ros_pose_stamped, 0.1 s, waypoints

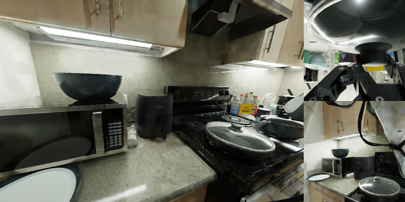R 433 -612 137, 49 -65 -59, 80 60 1, 41. Camera 262 427 331, 88 -42 -21, -42 -91 3
pose: {position: {x: 0.4327, y: -0.6115, z: 0.1370}, orientation: {x: 0.402, y: 0.795, z: -0.201, w: 0.408}}
gripper: {position: 0.0414}

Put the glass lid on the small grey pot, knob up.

pose: {position: {x: 0.4311, y: -0.6107, z: 0.1320}, orientation: {x: 0.401, y: 0.799, z: -0.200, w: 0.401}}
gripper: {position: 0.0020}
